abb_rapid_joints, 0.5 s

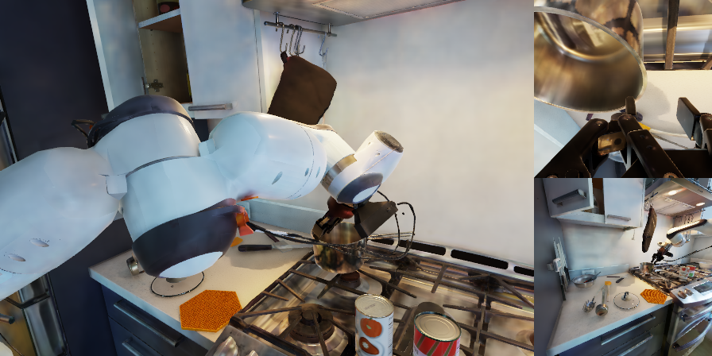R joints -63 63 63 -79 -16 118 -97, 718 -146 182, 19 57 -80, -98 16 -12, 44. Camera -8 -553 568, 75 61 -26, 61 -79 -8
MoveAbsJ [-63.4,62.5,62.8,-79.3,-15.5,118.4,-97.0], vmax, fine, tool0;
g_MoveTo 43.7;

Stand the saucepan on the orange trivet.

MoveAbsJ [-62.5,64.0,62.3,-75.6,-16.7,116.6,-97.0], vmax, fine, tool0;
